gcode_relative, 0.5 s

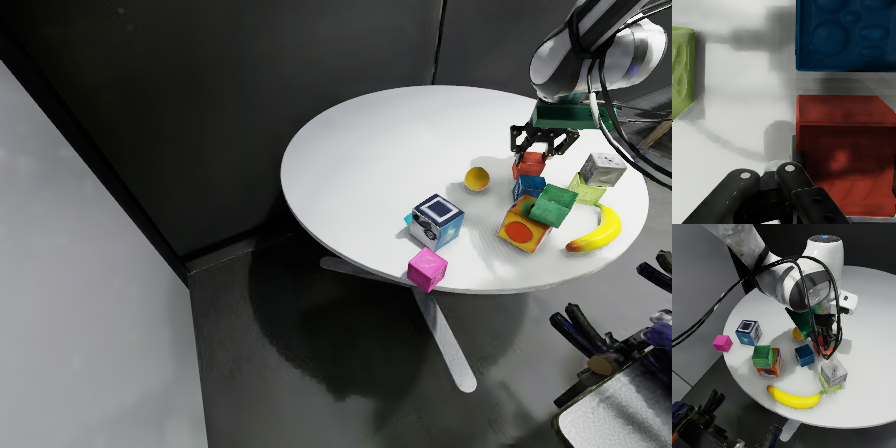R 602 -157 57, 0 0 -100, 66 76 0, 48. Camera 217 516 524, 66 -24 -71, -42 -90 -8

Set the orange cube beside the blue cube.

G91 G1 X-0.5 Y-0.4 Z-0.1 A0.0 B0.0 C-0.1 S8.6
